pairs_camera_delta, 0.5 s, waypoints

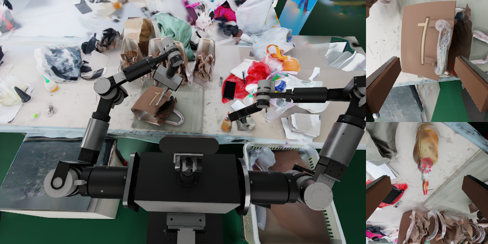R 298 -33 1146, -17 14 97, -91 35 -21, 74. L -117 -196 1123, -31 22 92, 86 49 17, 55. Camera 1160, 0 -51 -86

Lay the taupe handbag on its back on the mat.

done
